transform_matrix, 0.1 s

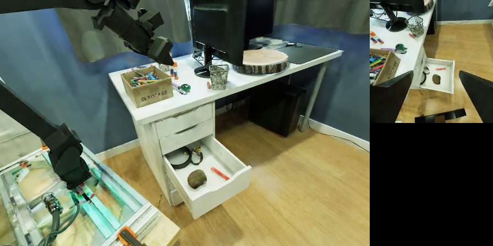R 347 -42 275, 68 -7 -73, -18 -98 -8, 76. Camera -40 -489 436, 59 58 -57, 66 -75 -8
matrix: 0.707 -0.177 0.685 0.347 -0.182 -0.981 -0.066 -0.042 0.684 -0.078 -0.726 0.275; gripper: 0.076

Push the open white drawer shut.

matrix: 0.714 -0.364 0.598 0.344 -0.379 -0.919 -0.107 -0.084 0.588 -0.151 -0.794 0.243; gripper: 0.064
